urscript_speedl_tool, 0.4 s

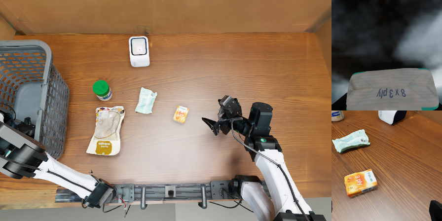R 193 746 256, -64 48 60, 68 0 73, 96. L -581 850 118, -23 87 -45, 91 2 -42, 49. Camera 896, 2 95 32, 100 -2 0

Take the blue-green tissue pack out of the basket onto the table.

speedl(in_tool([0.000, 0.000, 0.000, 0.00, 0.00, 0.00]), a=5) # right
rq_move(5) # right
speedl(in_tool([-0.008, 0.009, -0.121, 0.03, 0.05, -0.04]), a=5) # left
rq_move(140) # left
